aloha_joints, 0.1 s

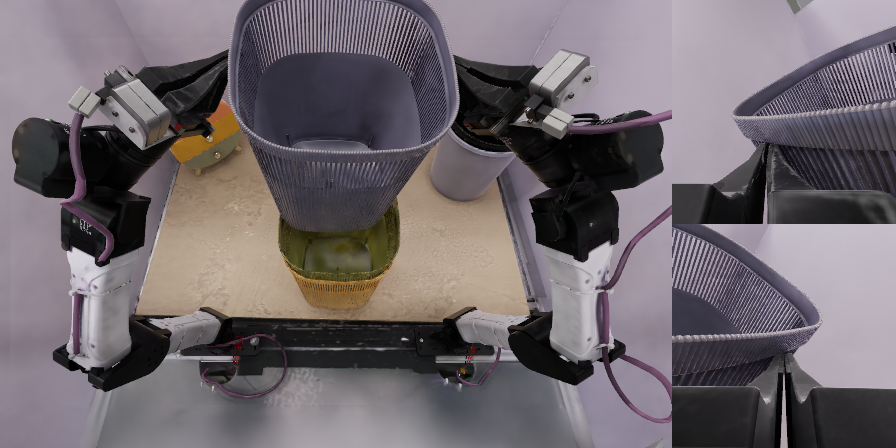R joints 26 70 119 -17 -27 -20, 210 -126 683, 48 75 45, 54 -66 52, 0. L joints -25 69 118 -13 29 19, 199 134 694, 45 -74 49, -52 -67 -53, 0. Camera -163 13 952, 48 -1 -88, 0 -100 1
[-0.434, 1.200, 2.053, -0.234, 0.502, 0.334, 0.00, 0.458, 1.227, 2.075, -0.296, -0.480, -0.357, 0.00]

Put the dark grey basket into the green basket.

[-0.484, 1.170, 1.990, -0.312, 0.506, 0.352, 0.00, 0.501, 1.183, 2.001, -0.344, -0.479, -0.376, 0.00]
